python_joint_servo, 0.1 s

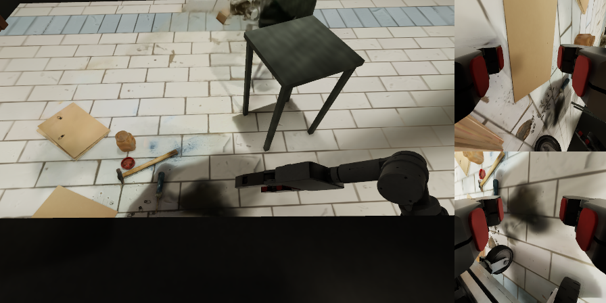R joints 102 -87 62 110 34 -86 -143, 427 -95 191, 21 61 -76, 8 -79 -61, 106. L joints -19 -30 116 -52 -37 -76 -101, 235 693 79, 69 -29 -66, 59 -30 75, 106. Torso joints 15. Base. Camera 136 -2 929, 51 0 -86, -1 -100 0
right.servo_j([1.777, -1.524, 1.082, 1.926, 0.586, -1.505, -2.504])
right.gripper.move(0.106)
left.servo_j([-0.327, -0.523, 2.023, -0.915, -0.644, -1.335, -1.771])
left.gripper.move(0.106)
torso.move(0.015)
base.move(0.000, 0.000, 0.000)

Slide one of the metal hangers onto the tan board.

left.servo_j([-0.148, -0.448, 1.917, -1.052, -0.714, -1.298, -1.729])
